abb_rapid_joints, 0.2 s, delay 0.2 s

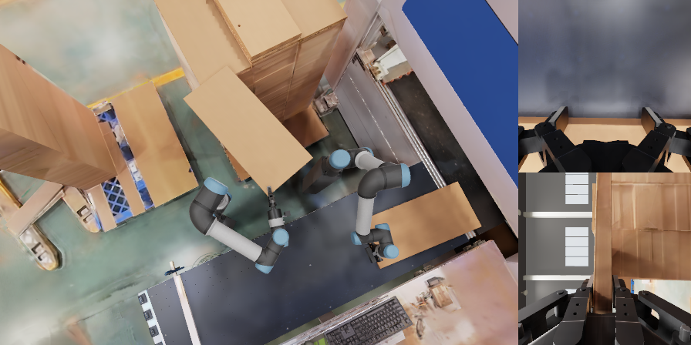R joints -274 -87 97 -11 -42 -90, 19 -52 415, -97 22 -1, 1 0 -100, 18. L joints -76 -62 106 -135 -92 78, 599 413 21, 1 -4 -100, -100 6 -1, 85. Camera 196 -194 1941, -18 8 -98, 42 91 0
T_ROB_R: MoveAbsJ [-273.5,-86.7,97.3,-11.0,-42.3,-89.7], vmax, fine, tool0;
T_ROB_R: g_MoveTo 17.7;
T_ROB_L: MoveAbsJ [-76.4,-61.7,106.0,-135.2,-92.4,77.9], vmax, fine, tool0;
T_ROB_L: g_MoveTo 84.7;

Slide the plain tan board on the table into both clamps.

T_ROB_R: MoveAbsJ [-273.5,-86.7,97.4,-10.9,-42.3,-89.7], vmax, fine, tool0;
T_ROB_R: g_MoveTo 0.0;
T_ROB_L: MoveAbsJ [-73.7,-60.5,104.2,-133.7,-91.8,79.8], vmax, fine, tool0;
T_ROB_L: g_MoveTo 85.0;
